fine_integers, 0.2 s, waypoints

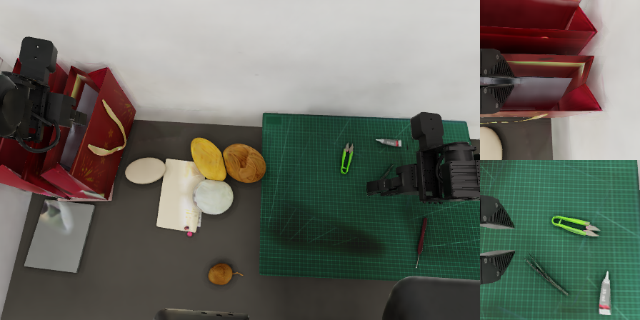R 330 -127 83, 8 18 -98, 5 -98 -17, 30. L 428 592 190, 30 19 -94, -3 -98 -21, 9. Camera 131 207 856, 32 1 -95, 5 -100 1
33027,-12724,8344,-29625,-630,-1251,3022,42808,59200,19048,-29020,903,-4362,854

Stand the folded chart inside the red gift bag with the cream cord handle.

33019,-12708,8335,-29629,-615,-1242,3006,42834,59206,19053,-29016,903,-4375,2354
